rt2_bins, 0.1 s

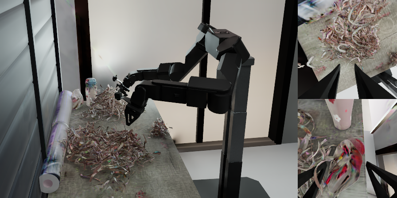R 543 -492 45, 65 7 -76, 11 -99 0, 99. L 501 363 227, 34 -16 -93, -39 -92 1, 35. Camera 572 1780 848, -10 -93 -34, -99 11 0

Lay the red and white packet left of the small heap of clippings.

0 128 128 125 128 127 128 3 128 128 128 128 128 128 162
